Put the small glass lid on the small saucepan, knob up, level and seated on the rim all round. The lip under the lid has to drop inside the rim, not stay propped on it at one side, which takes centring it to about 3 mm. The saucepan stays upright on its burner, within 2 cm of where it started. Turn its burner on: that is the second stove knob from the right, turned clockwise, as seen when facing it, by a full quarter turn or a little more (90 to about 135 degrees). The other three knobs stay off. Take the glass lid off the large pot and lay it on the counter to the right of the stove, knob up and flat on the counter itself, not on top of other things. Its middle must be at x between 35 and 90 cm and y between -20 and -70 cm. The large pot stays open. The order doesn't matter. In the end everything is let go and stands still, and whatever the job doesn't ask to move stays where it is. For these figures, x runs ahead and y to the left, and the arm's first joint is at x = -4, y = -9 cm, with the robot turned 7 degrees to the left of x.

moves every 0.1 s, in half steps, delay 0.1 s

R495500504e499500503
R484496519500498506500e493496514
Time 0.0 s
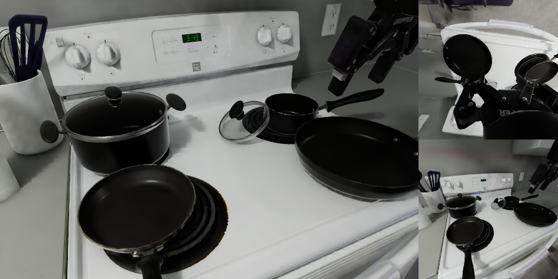C532 R553542345488597521413501450089e655462259

R465494542503498514500e486492529
R444490570504498522500e474490549
R430488599505496528500e464486571
R420486627506496532500e452486590
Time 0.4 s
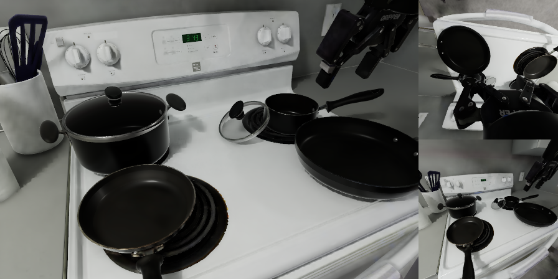C532 R548541351481595525413496450089e653461262

R416488655510498535500e441490606
R418490682515500537500e433494617
R426494702521502537500e425502625
R442500720529506534500e420512627
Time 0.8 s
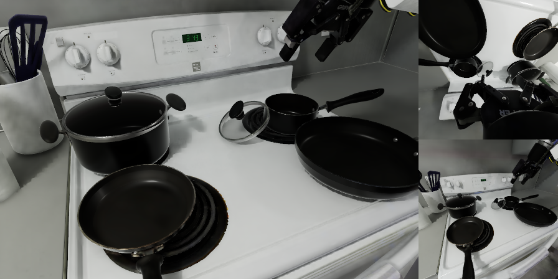C532 R537538374463587532415483450089e647460275

R463506728535510529500e415522627
R484510733539512523500e412530624
R504514729543514517500e412540619
R522514720548514511500e414548612
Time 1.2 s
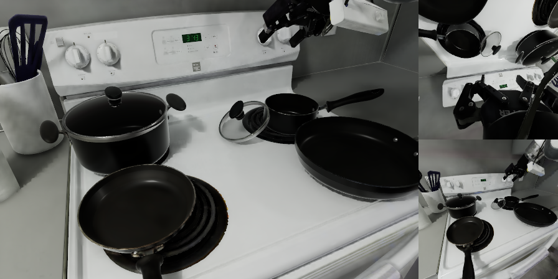C532 R534538408453573550415478452089e636462292

R534512702550514506500e417554605
R543510681550514501500e423556593
R546504656549514498500e429558580
R544500631545512493500e437556568
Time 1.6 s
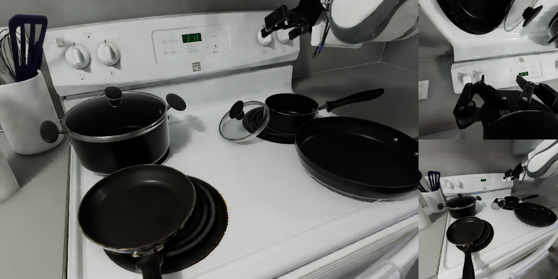C532 R542540437455555570412485456089e626468306

R540498605539510491500e444550555
R529494579533506491500e456542541
R517494553525504492500e468530528
R506494532515502494500e479520517
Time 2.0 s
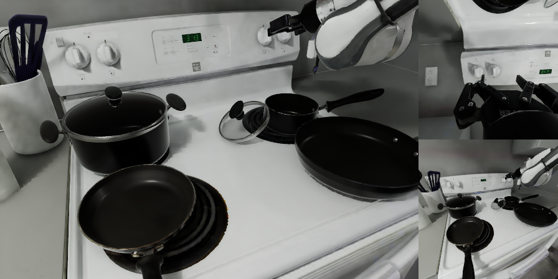C532 R549540451461542582409495459089e619475314

R499494518509500494500
R497492510505500496500
R499492507
R500494506
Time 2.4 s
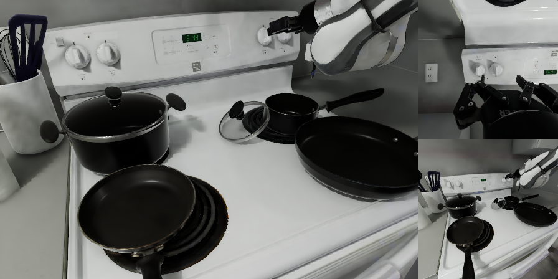C532 R549540454462539584409497460089e617476316

R502498506
R502500506
R500500504
hold
